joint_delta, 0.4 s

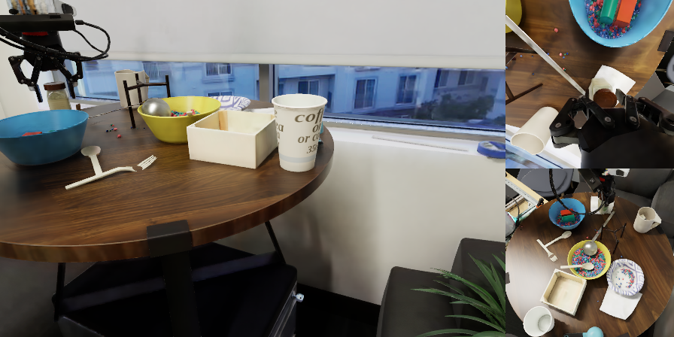R joints 42 8 4 -121 -2 129 -22, 396 401 74, 0 -1 -100, -93 36 -1, 65. Camera 153 -481 245, 64 64 -42, 70 -72 -2

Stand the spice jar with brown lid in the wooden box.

R501500499500500500500459
